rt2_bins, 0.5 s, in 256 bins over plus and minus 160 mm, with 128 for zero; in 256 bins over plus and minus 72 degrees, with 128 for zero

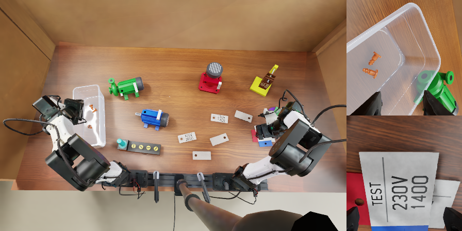R 226 -414 26, 2 -2 -100, 14 -99 2, 79. L 302 469 143, 69 7 -73, 70 -32 63, 37. Camera -37 23 930, 36 2 -93, 4 -100 -1

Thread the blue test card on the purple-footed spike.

0 128 128 128 128 128 128 54 128 128 128 128 128 128 152
